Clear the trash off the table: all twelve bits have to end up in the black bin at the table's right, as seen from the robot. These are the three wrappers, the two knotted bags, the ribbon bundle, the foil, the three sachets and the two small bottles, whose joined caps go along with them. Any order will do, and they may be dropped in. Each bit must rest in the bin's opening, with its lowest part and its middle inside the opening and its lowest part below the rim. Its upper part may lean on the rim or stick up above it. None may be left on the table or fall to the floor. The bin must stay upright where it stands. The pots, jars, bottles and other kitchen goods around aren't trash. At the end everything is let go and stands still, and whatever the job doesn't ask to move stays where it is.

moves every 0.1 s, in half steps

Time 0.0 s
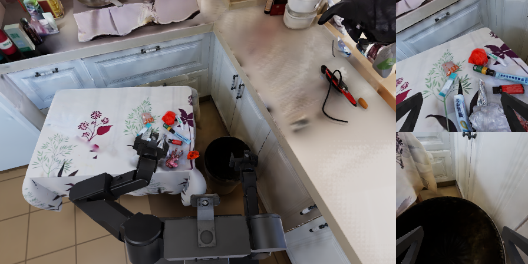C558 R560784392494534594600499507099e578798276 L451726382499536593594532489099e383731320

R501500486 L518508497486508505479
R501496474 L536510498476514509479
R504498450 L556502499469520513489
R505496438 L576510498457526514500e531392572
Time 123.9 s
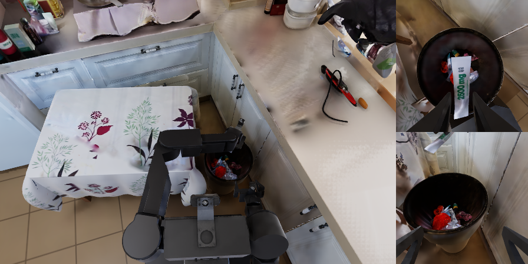C558 R563784352494534594600499506099e580785232 L549765397516594529589499454027e472701363

L492506508502498502517
L492506506
L492506508
L494506506
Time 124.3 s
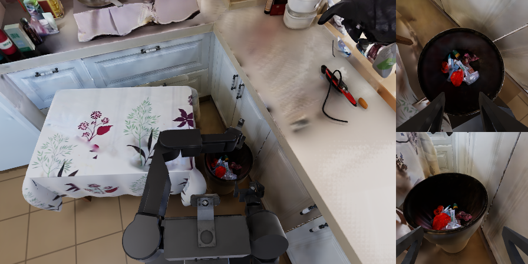C558 R563784352494534594600499506099e580785232 L548766397516594530589500454043e472701363

L494504506
L496502504
L496502504
L496502504
L496502504
L496502502
hold
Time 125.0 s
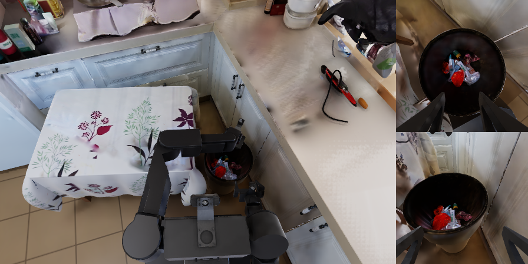C558 R563784352494534594600499506099e580785232 L548766398515594530589500454043e472701363

hold
hold
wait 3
L487468485500500500518
L473438471500500500518
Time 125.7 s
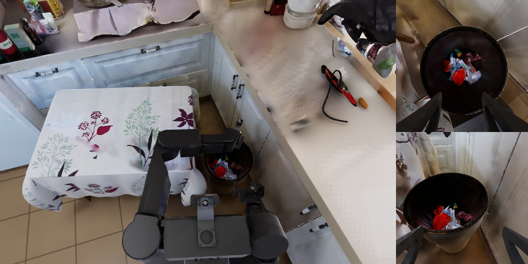C558 R563784352494534594600499506099e580785232 L545765396514594530590501456054e470700363

L474422465500504498510
L484416465502506496500
L497454472
L505482480
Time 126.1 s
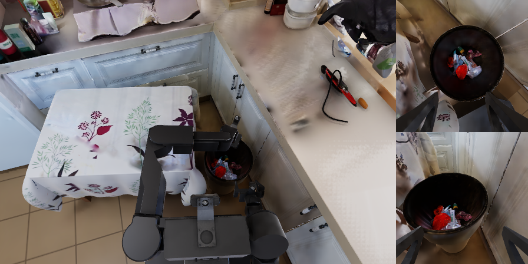C558 R563784352494534594600499506099e580785232 L541753393515594531589501455059e464692363

L507494488
L506494490
L506494490
L506494490
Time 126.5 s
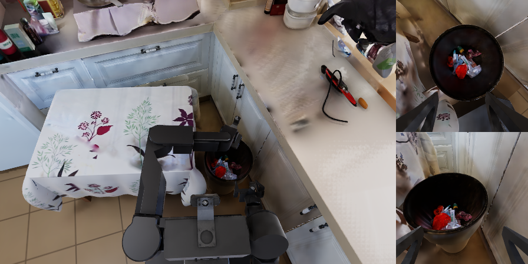C558 R563784352494534594600499506099e580785232 L541753392515594531589501455059e464692363

L506496492
L504498494
L502498496
hold
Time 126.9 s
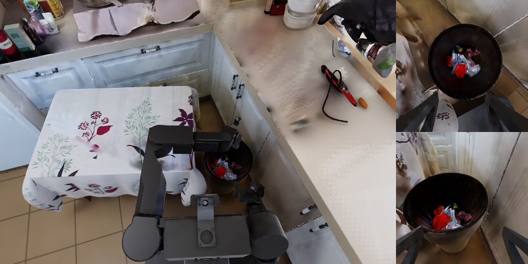C558 R563784352494534594600499506099e580785232 L541753392515594530589500454059e464692363

hold
hold
hold
hold
